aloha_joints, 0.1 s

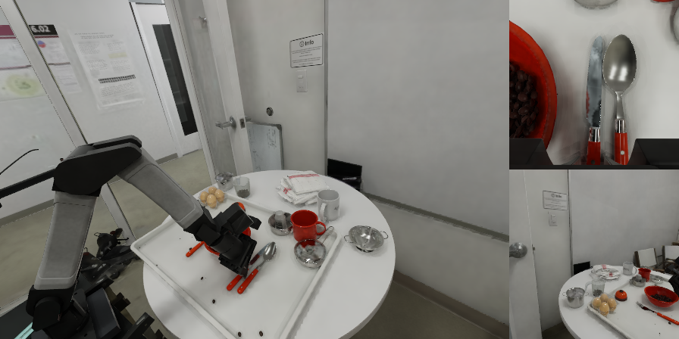R joints -20 124 57 1 -12 -25, 368 -113 19, 45 6 -89, 13 -99 0, 26. Camera 135 -518 575, 59 68 -44, 69 -70 -15
[-0.342, 2.156, 0.999, 0.014, -0.203, -0.428, 0.36]

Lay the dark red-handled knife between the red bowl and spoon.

[-0.341, 2.150, 0.995, 0.006, -0.202, -0.431, 0.36]
